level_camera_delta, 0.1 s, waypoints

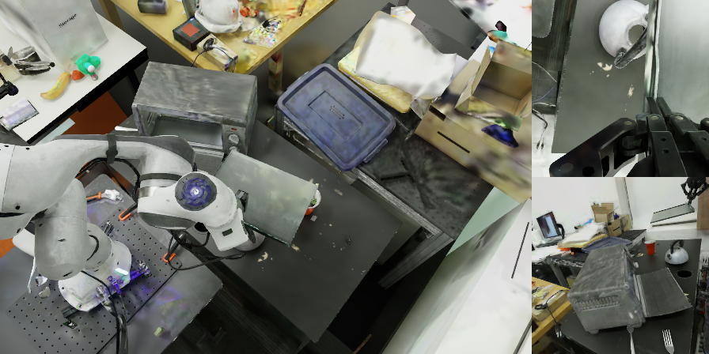R -68 966 367, 16 96 21, 41 -26 88, 4. Camera 1299, 0 89 45, 100 0 0

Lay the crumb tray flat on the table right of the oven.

R573518452497506498496
